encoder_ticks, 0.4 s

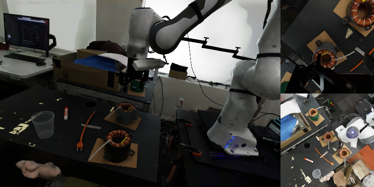R joints 2 -1 -3 -138 -8 136 52, 484 -24 286, -3 -9 -100, 75 66 -8, 88. Camera 406 577 572, 6 -90 -44, -98 -14 16
2072,2038,2013,481,1955,3598,2639,88

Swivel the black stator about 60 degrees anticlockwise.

2147,2158,1994,537,2014,3667,2979,88
